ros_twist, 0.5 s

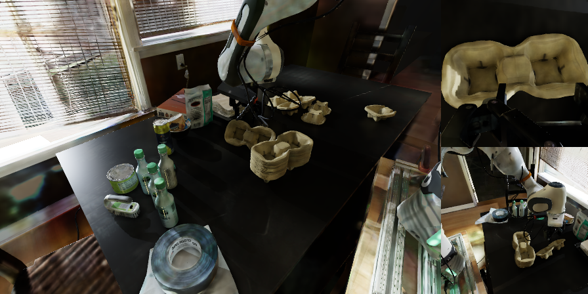R 587 -161 122, 11 -13 -99, 99 -1 11, 77. Camera 199 506 540, 50 -64 -58, -80 -59 -4

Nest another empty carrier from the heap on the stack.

twist: {linear: {x: -0.008, y: 0.019, z: -0.077}, angular: {x: -0.54, y: 0.18, z: 0.05}}
gripper: {position: 0.077}
